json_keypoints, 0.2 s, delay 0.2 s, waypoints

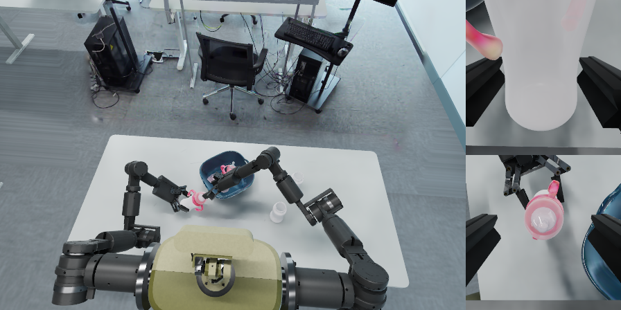R 397 97 215, -5 66 -75, 89 -31 -33, 75. L 383 206 69, -12 -63 -77, -99 7 9, 63. Camera -80 -42 1289, 53 3 -85, 7 -100 1
{"right": {"points": [402.7, 18.1, 305.4, 354.2, 111.9, 231.1, 439.2, 82.7, 199.7]}, "left": {"points": [396.8, 281.7, 160.8, 341.6, 208.7, 72.8, 424.1, 202.8, 65.1]}}

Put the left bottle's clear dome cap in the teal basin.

{"right": {"points": [394.8, 25.2, 301.0, 347.3, 116.1, 221.9, 435.2, 84.8, 193.4]}, "left": {"points": [396.3, 281.5, 160.2, 361.0, 206.9, 70.5, 403.2, 203.8, 66.5]}}
